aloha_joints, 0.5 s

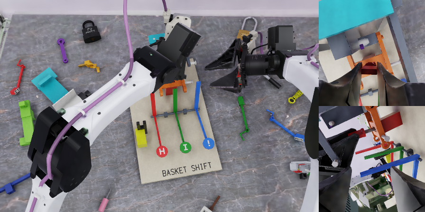R joints 1 128 91 -24 -65 46, 449 -131 121, 19 91 -36, -33 -29 -90, 60. L joints -40 130 116 -37 -21 -23, 468 -19 130, 68 -10 -73, -16 -99 -1, 22. Camera 5 6 868, 42 1 -91, 0 -100 -1
[-0.694, 2.272, 2.030, -0.650, -0.367, -0.401, 0.25, 0.011, 2.241, 1.581, -0.418, -1.136, 0.800, 0.68]

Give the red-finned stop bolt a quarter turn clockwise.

[-0.735, 2.280, 2.018, -0.658, -0.538, -0.571, 0.00, 0.011, 2.241, 1.581, -0.418, -1.136, 0.800, 0.69]
